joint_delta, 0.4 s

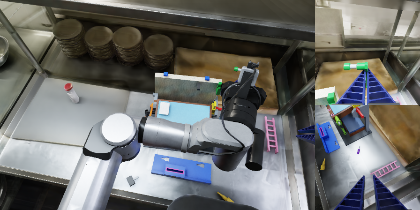R joints -104 -93 95 -73 37 -74 21, 446 -335 217, 26 56 -79, 91 -42 0, 20. L joints -101 21 -70 -88 12 80 -4, 568 -140 311, 97 -20 -15, -19 -98 11, 6. Camera 95 54 851, 50 10 -86, 19 -98 0

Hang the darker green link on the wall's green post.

R500500500500500500500501 L517446485511496652507494
